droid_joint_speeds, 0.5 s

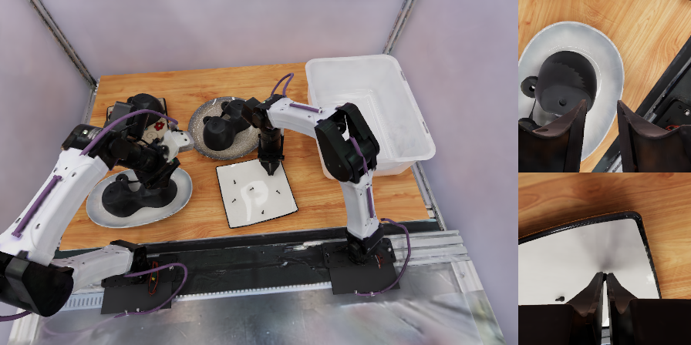R joints 36 118 87 -61 2 46, 277 -85 30, -1 -5 -100, -18 -98 5, 6. L joints -20 66 64 -68 16 39, 196 206 172, 20 -38 -90, -88 -48 0, 27. Camera -166 -18 847, 47 -3 -88, -8 -100 -1

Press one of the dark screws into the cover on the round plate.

[-0.08, -0.25, -0.12, 0.41, -0.03, -0.45, 1.00, 0.00, 0.00, 0.00, 0.00, 0.00, 0.00, 0.70]
